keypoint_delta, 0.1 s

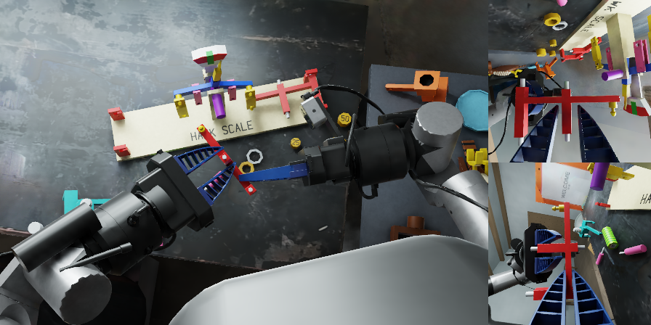R 6 744 195, -99 6 -15, 3 98 21, 8. L -31 717 219, 68 35 64, -63 -16 76, 26. Camera 869, 0 96 29, 100 0 0

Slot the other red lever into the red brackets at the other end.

R500500500500508502500493498 L504501502503501496497500502
